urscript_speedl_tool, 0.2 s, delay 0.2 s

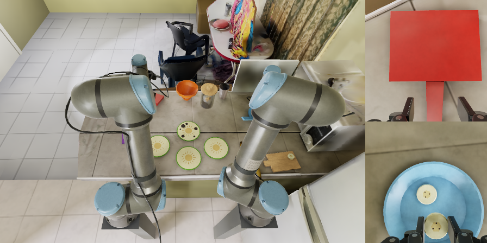R 483 939 737, 17 99 -1, -6 0 -100, 32. L -210 936 799, 0 100 1, 92 0 -39, 56. Camera 997, 1 82 57, 100 -1 0

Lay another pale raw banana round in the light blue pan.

speedl(in_tool([0.002, 0.007, 0.009, 0.00, 0.00, 0.00]), a=5) # right
rq_move(163) # right
speedl(in_tool([0.000, 0.000, 0.000, 0.00, 0.00, 0.00]), a=5) # left
rq_move(91) # left
